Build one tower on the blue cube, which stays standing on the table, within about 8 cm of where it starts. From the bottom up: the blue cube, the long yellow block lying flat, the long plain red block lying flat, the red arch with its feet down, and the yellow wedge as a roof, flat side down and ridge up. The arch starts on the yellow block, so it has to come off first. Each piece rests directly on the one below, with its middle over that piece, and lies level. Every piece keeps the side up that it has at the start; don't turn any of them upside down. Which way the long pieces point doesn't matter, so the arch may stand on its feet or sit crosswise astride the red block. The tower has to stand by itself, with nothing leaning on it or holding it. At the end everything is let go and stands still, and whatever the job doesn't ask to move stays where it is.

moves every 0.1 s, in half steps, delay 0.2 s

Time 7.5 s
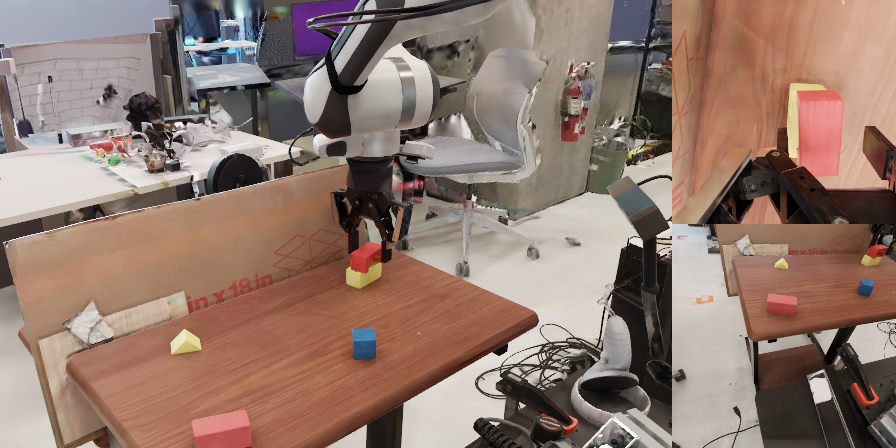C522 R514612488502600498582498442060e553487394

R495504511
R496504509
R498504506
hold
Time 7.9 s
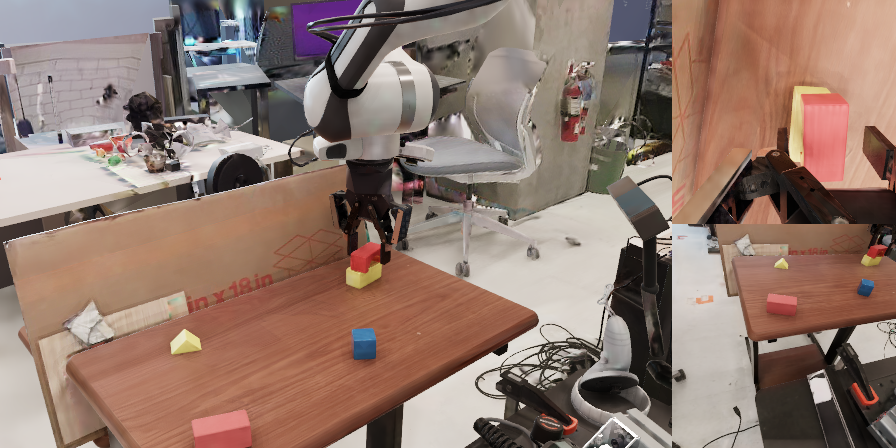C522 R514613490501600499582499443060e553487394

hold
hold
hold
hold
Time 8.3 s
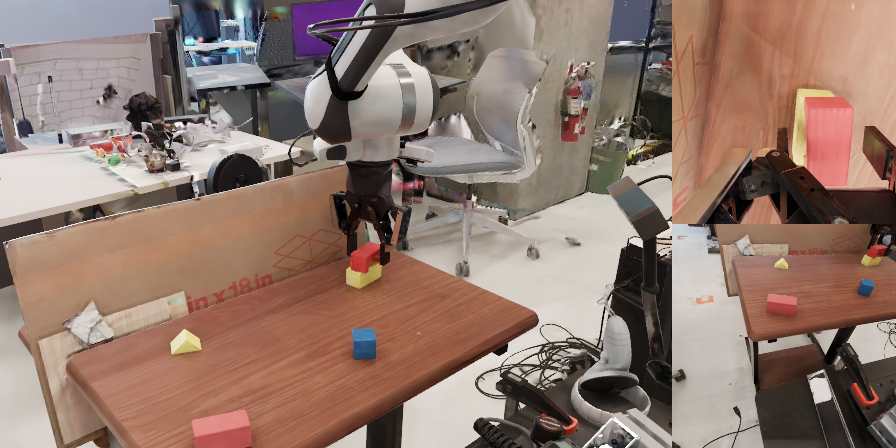C522 R514613490500600500582500443060e553488394

R500498500500502500460
R501498498500502500460
R501498498500502500460
R501500498500500500460
R501500498500500500463
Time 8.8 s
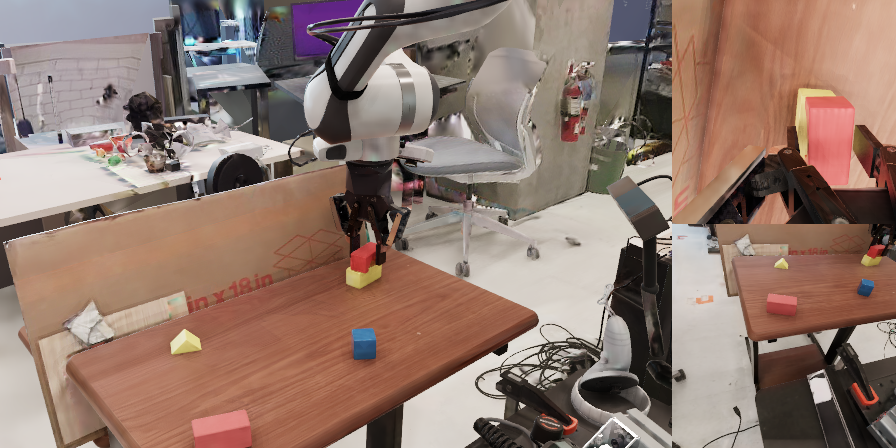C522 R514613490500600500582500443036e553488394

R501500498500500500470
R501500498500500500470
R501500498500500500470
hold
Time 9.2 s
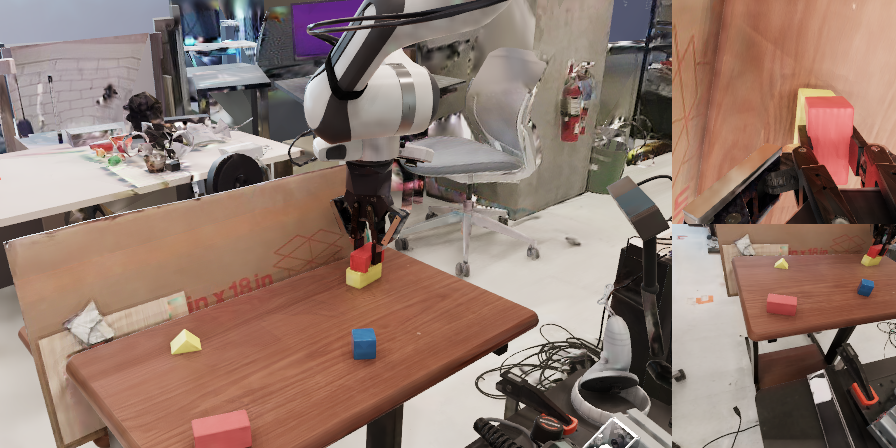C522 R514613490500600500582500443030e553487394

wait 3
R501474498
R501448498
R498448469500514500490
R496454438498526499490
R496478405496536498490
R494498385496540498490
R497502408499532497490
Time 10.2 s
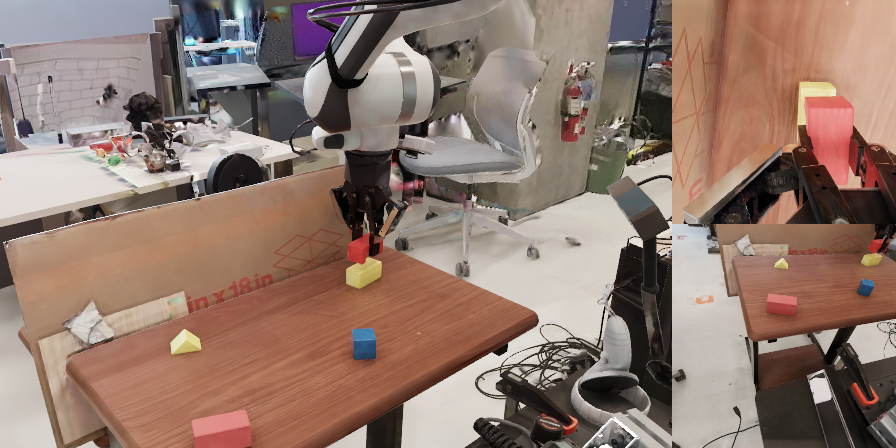C522 R512609487499600500576501435030e554484391

R503508410501532498490
R505510415501534498490
R508506428501530498490
R509508432501528498490
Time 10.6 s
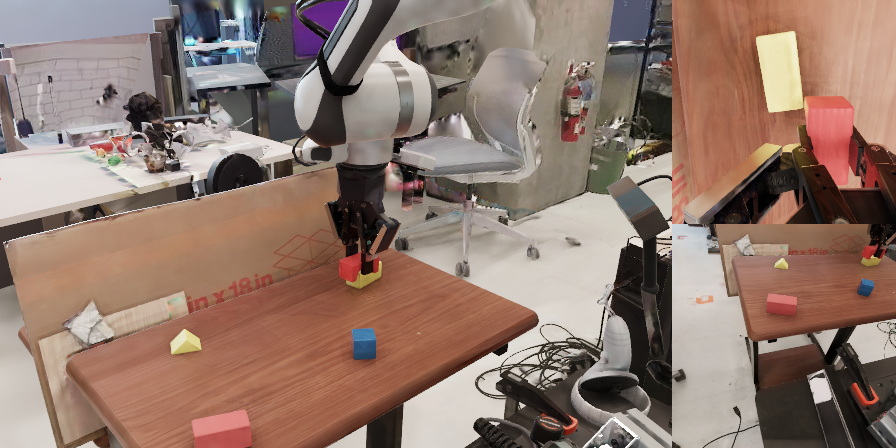C522 R509612475499600499565500424030e553479386

R507510442501526498490
R506510448501524498490
R506508455501522498490
R506502464503518499490
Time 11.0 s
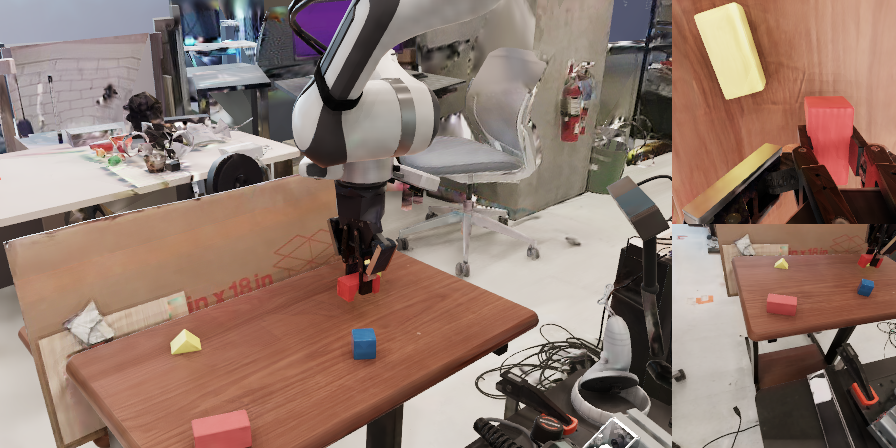C522 R509616466499600499555499417030e551477384

R508502475503512499490
R509502484503508499490
R508502490
R508504492
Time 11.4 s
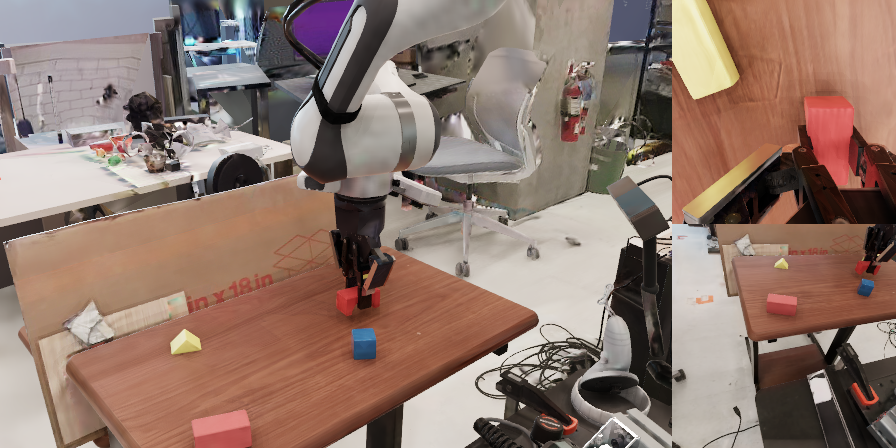C522 R509618463499600499550500414030e551477383

R505506493
R504508495
R502510496
R501508498
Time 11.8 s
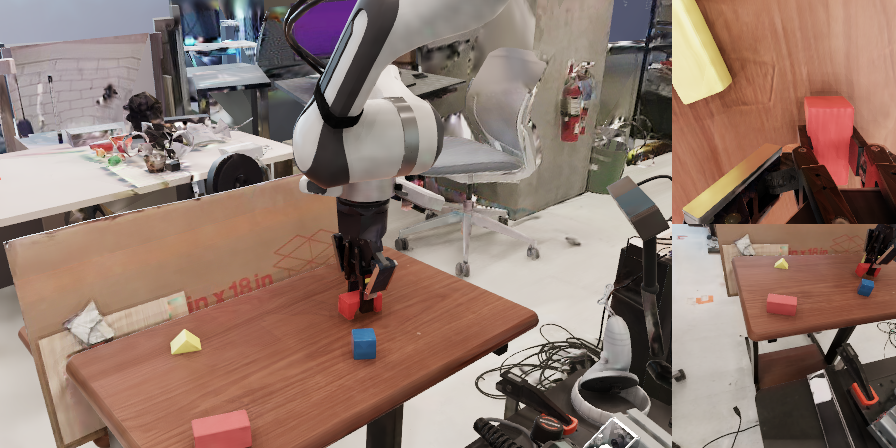C522 R510619462499600499550500413030e550477383

R501506498
R499504497
hold
hold
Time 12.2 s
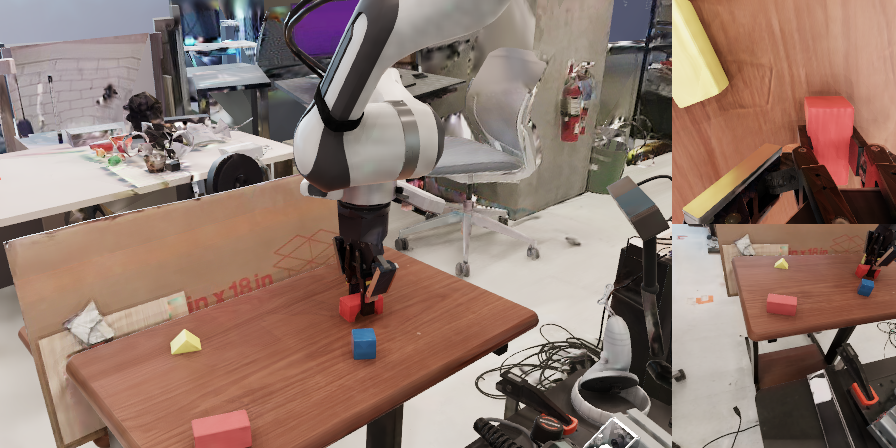C522 R510620462499600499549500413030e550478383

R499502497501502498530
R499502497501502498530
R501502498501500498530
R502500501501500498522
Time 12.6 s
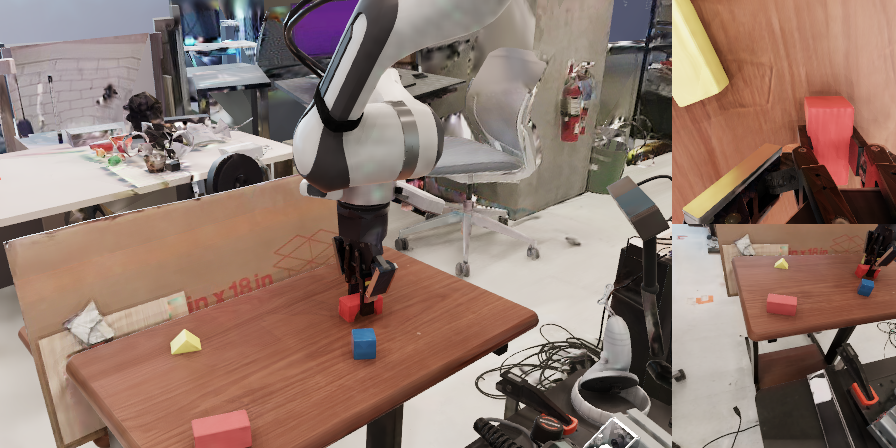C522 R510620462499600500549500413037e550478383

R504500502501500498513
R504500502
hold
hold
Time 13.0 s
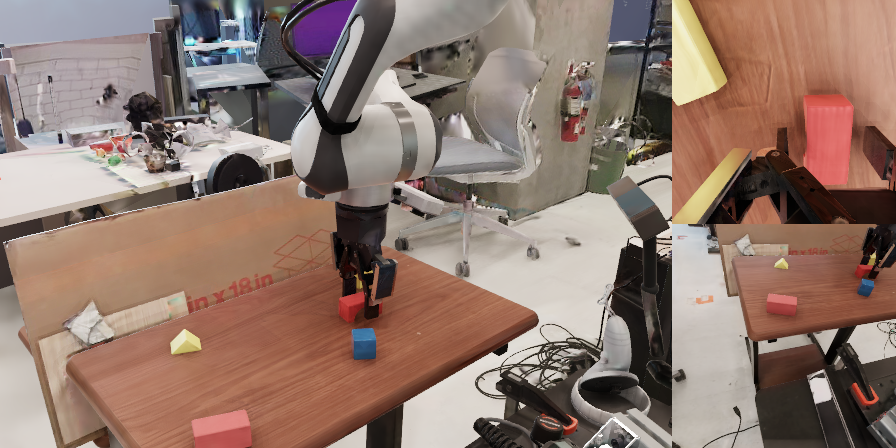C522 R510620462500600500549500413060e549478382

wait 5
R500464500
R500428500
R503418529500488500500
R507420551498478499500
R512436559496472498500
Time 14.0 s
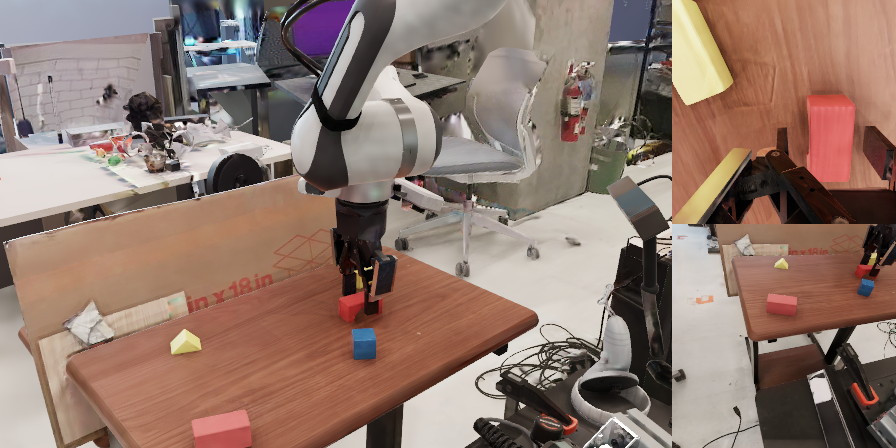C522 R509616464499600502549502413060e550477382

R519458575494468498500
R518476581495466496500
R513488583495466496500
R506498563495474496500
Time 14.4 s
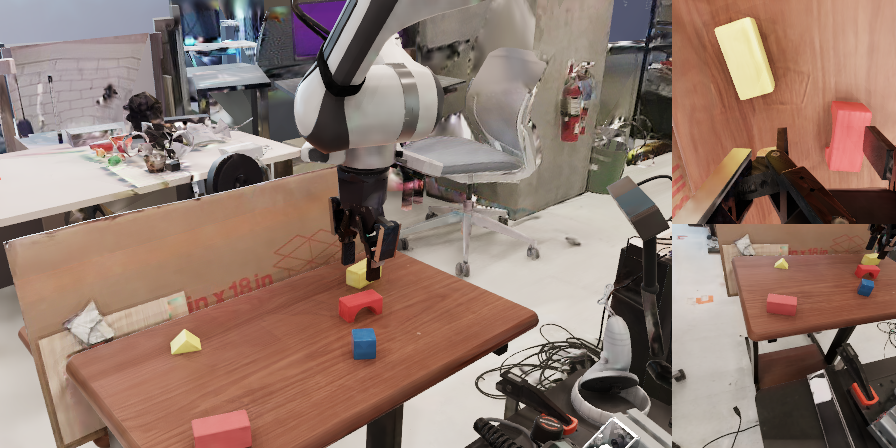C522 R511608473499600502559503420060e553476383

R503504555494476498500
R502504548494478498500
R501502546494480498500
R502498542494482498500
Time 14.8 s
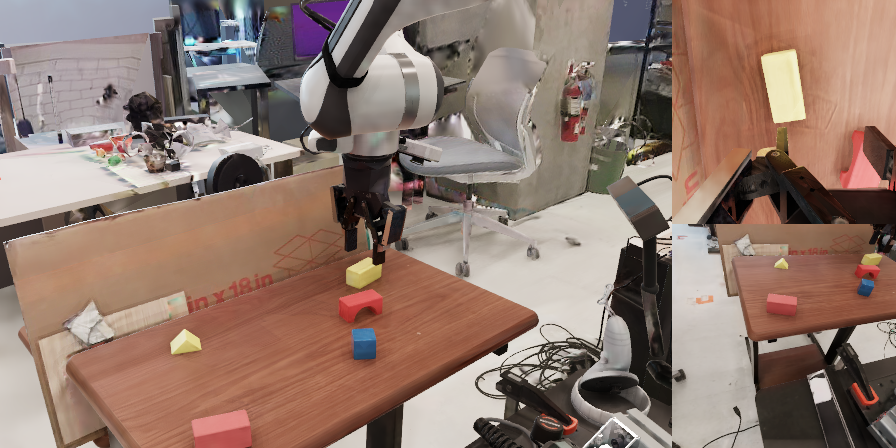C522 R512608481499600502567502426060e553479387

R504498538494484498500
R504496532494484498500
R505498530494486498500
R504496528494486498500
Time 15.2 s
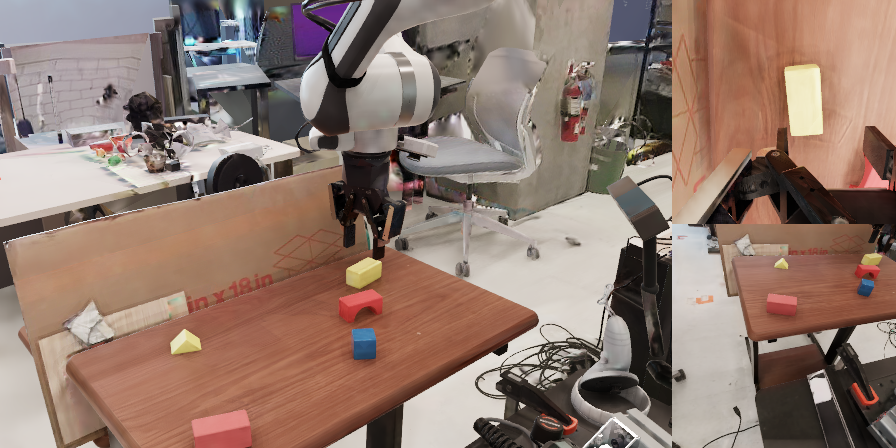C522 R512608486499600502572502430060e553482390

R505496526494486498500
R504496521494488498500
R504498517494490498500
R504498510494492498500
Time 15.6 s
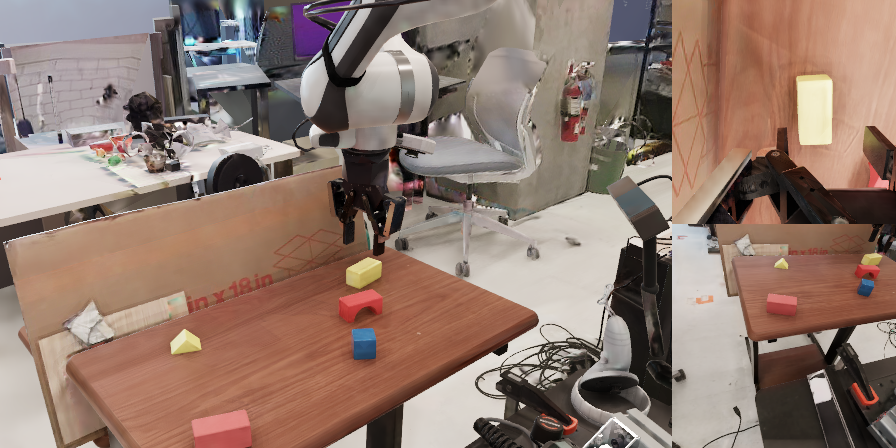C522 R512608489499600502574502433060e553484391

R505498509494494498500
R506496507494494498500
R507496505494494498500
R505496504496496498500
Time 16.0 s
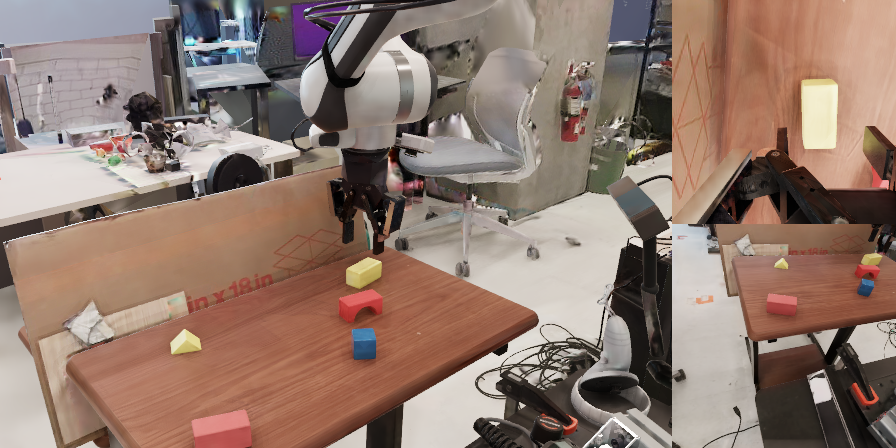C522 R512608490500600502575501434060e553485392

R503498503
hold
hold
hold
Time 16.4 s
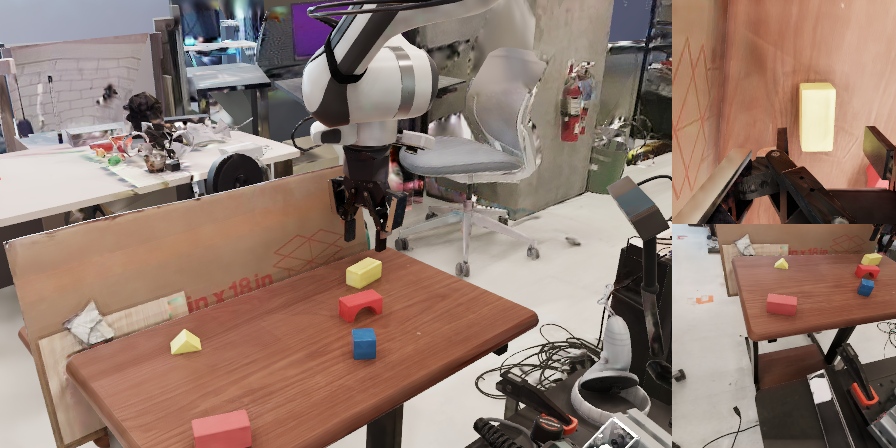C522 R513607491500600500576500436060e554485393

hold
hold
hold
hold
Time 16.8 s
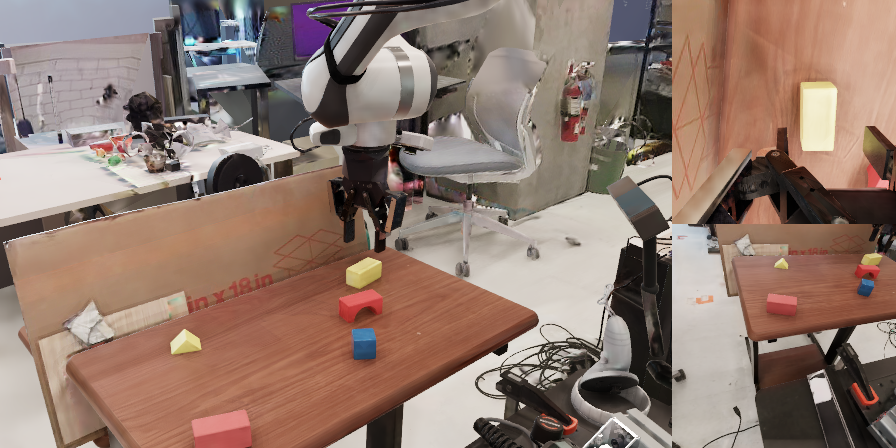C522 R512608491500600500577500436060e554486394

R500518500
R500534500
R500546500
R498546504
R494542508
R493534512
R493528512
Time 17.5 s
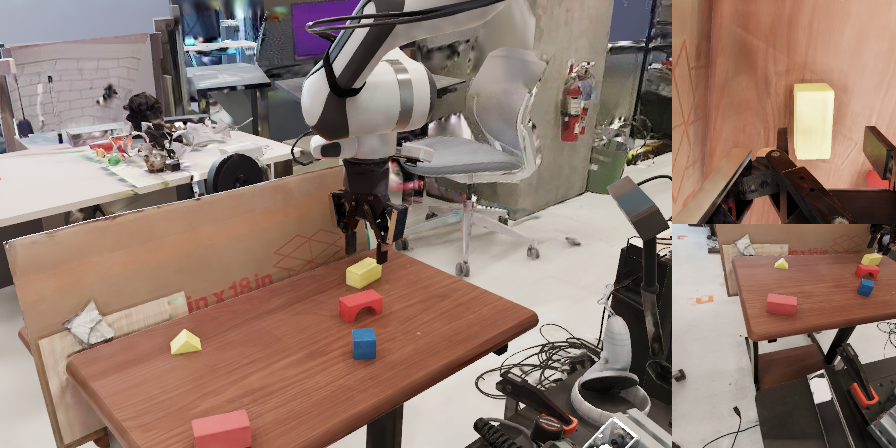C522 R513614489502600498577497436060e553488395

R493524512
R495522513
R495522513
R495520513
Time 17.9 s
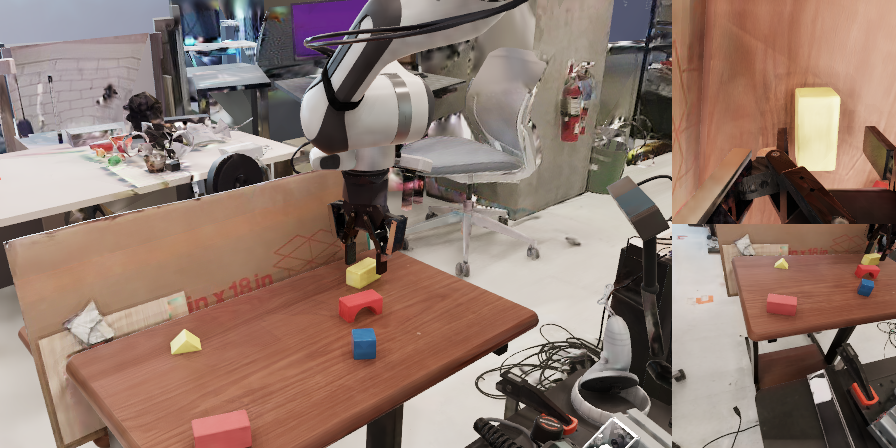C522 R513618489502600498577497436060e553490396

R493516512
R493510512
R493506512
R493502512
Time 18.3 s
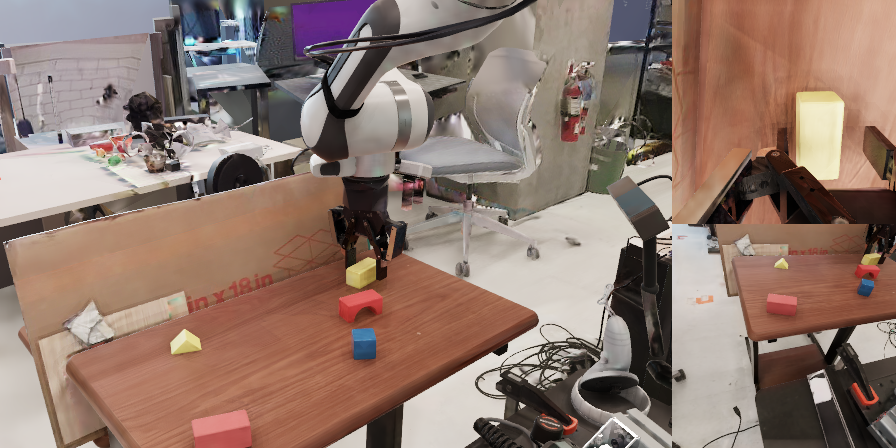C522 R513620489502600498577497436060e552492397

R495502511
R497504507
R498504504
hold
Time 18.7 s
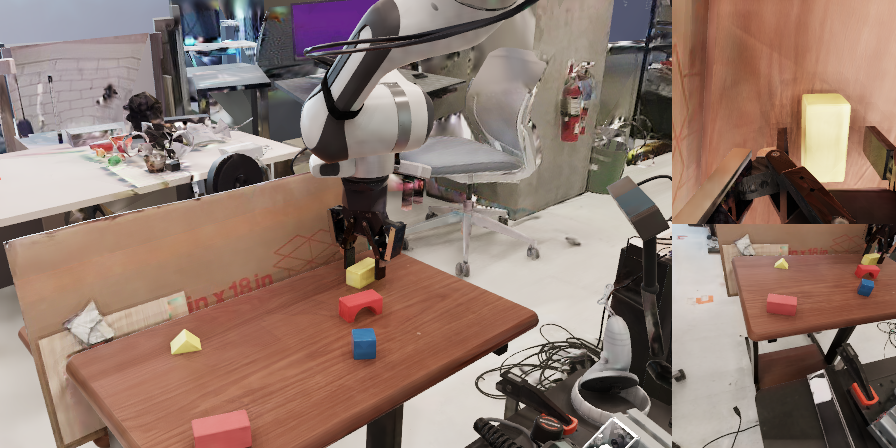C522 R512620490501600500577499436060e552492397

hold
hold
R499498497
hold
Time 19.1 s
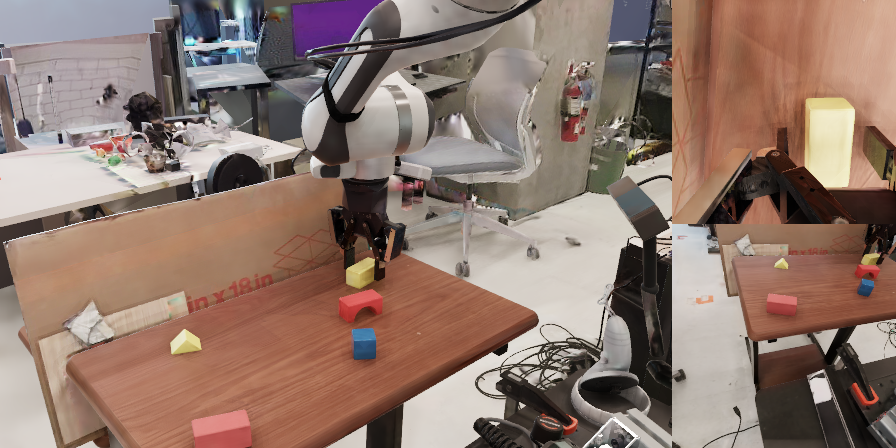C522 R512620491501600500577500436060e553492397

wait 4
R499498497497500501460
R499498497498500499460
R501498498498500499460
R501498498498500499460
R501498498498500499463
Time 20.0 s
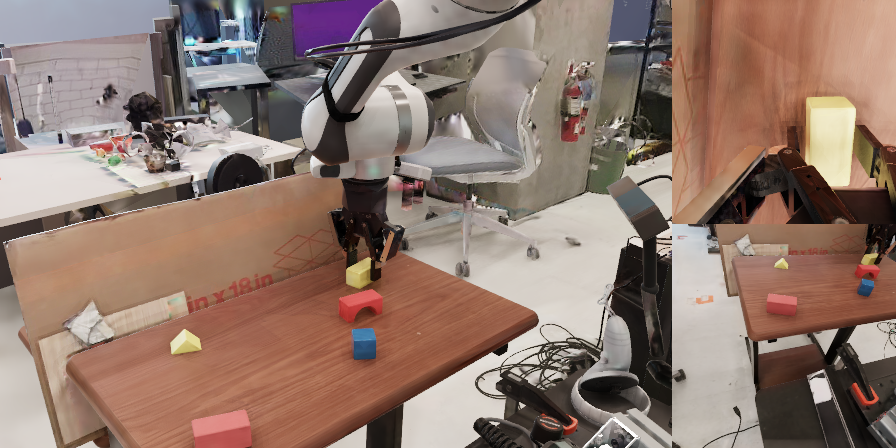C522 R512620491500600500577500436036e553492397

R501498498498500499470
R501498498498500499470
R501498498498500499470
hold
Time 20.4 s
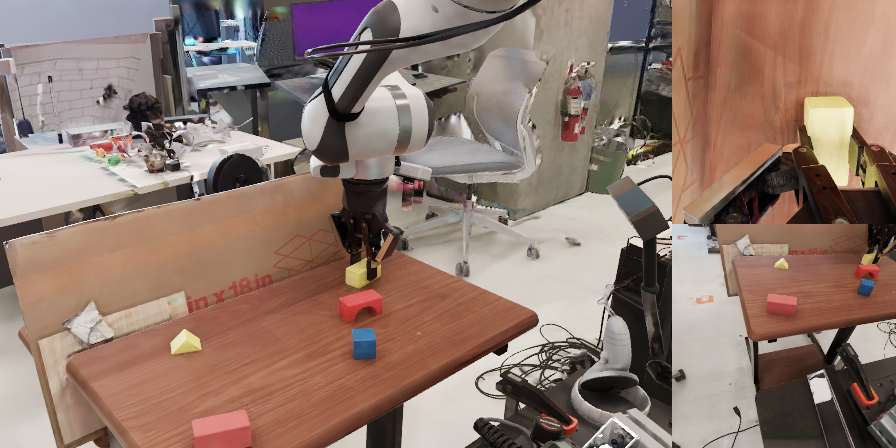C522 R512620491500600500577500436030e553492397

hold
hold
hold
R500474500
R500448500
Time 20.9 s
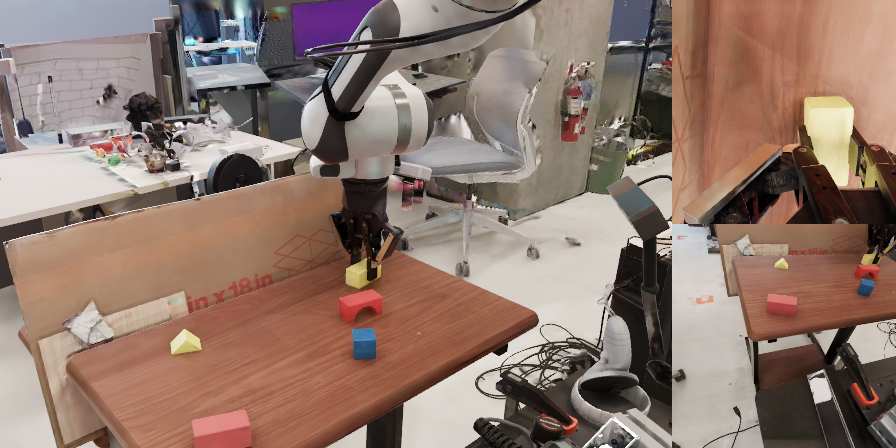C522 R512620490500600499577499436030e553492397

R501438472502512501490
R501434444502524501490
R504448428500528500490
R505458405501534498490
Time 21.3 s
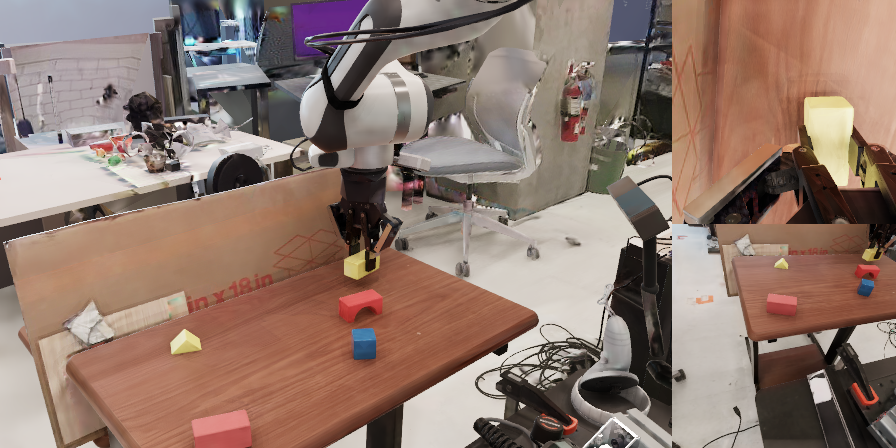C522 R511614490499600500574500433030e553489395

R507466395501538498490
R510472402503536497490
R511472401504536500490
R511472401506538500490
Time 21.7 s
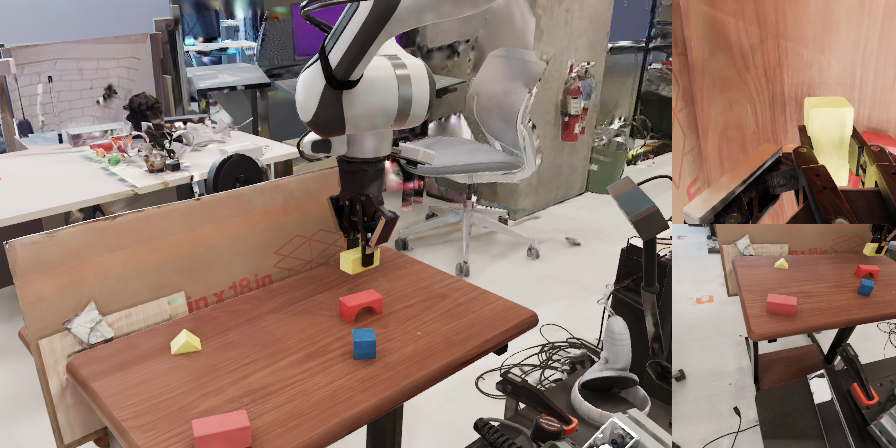C522 R510609478500600497562497422030e554480388

R512474410506536500490
R511474405506538500490
R508472402506540500490
R509474411508536501490
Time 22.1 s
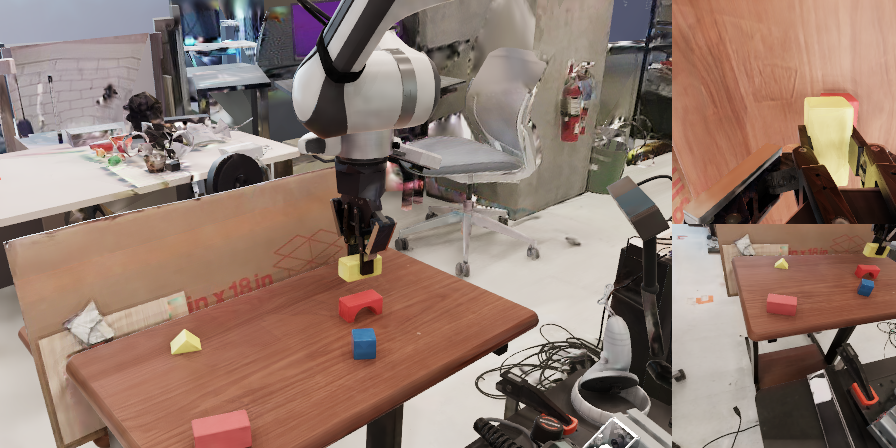C522 R510606466501600496547496412030e555473380

R509474406508538501490
R510474409508536501490
R510476413508534501490
R511480437508524501490
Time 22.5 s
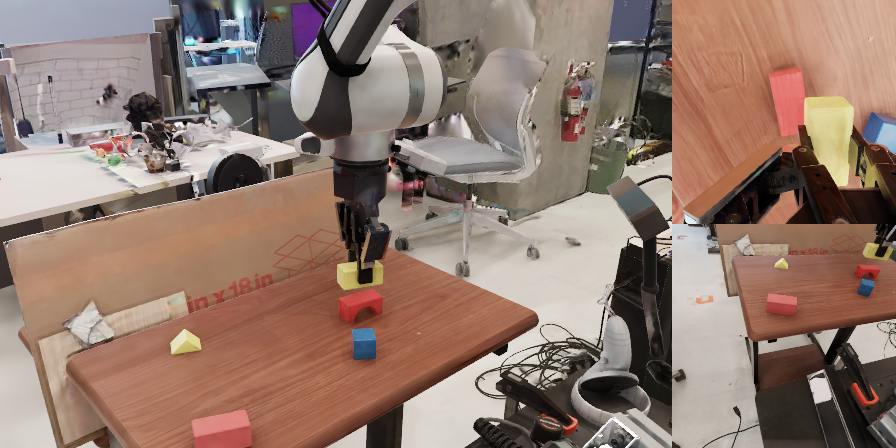C522 R509603453501600496530496405030e557467373

R511482448508522501490
R513484458509520499490
R512486462509518499490
R510488465509514499490
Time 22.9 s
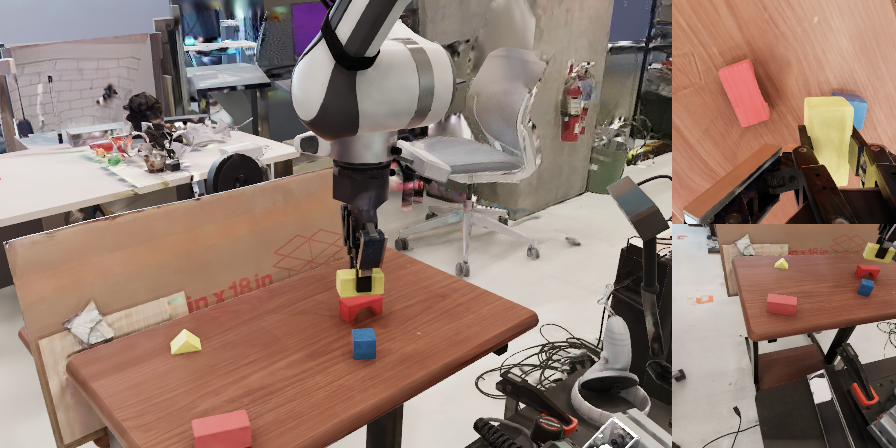C522 R509601444500600496518496402030e559463367

R510490472509510499490
R510490476511510500490
R510490480511508500490
R512490481512508498490
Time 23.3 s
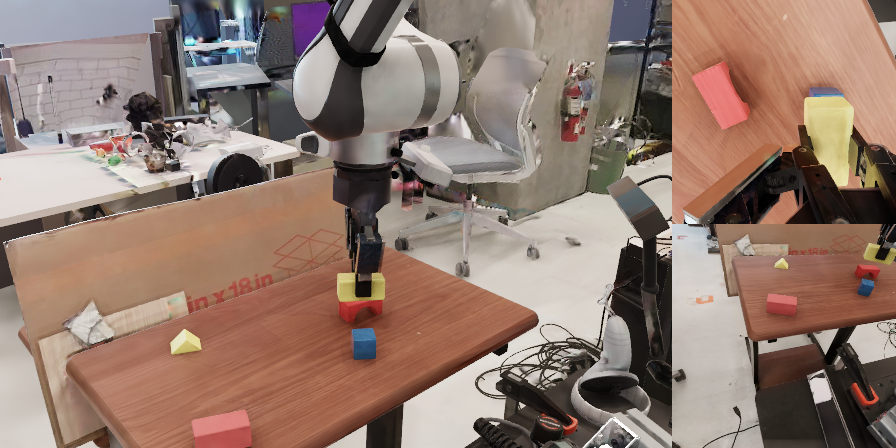C522 R509600439500600495511495401030e561461365

R510490480510508498490
R510490487509506499490
R508492492509502499490
R510494498509500499490
